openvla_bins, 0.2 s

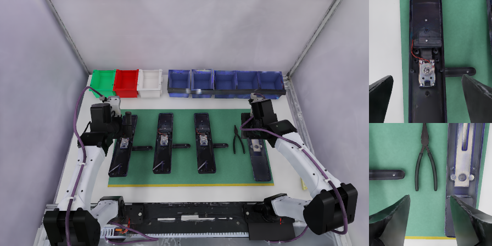R 270 40 914, -2 -9 100, 100 -1 2, 51. L -267 25 895, -1 -26 96, 100 -1 1, 84. Camera 972, 1 -48 -88

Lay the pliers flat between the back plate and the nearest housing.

128 128 128 128 128 128 156 128 128 128 128 128 128 254
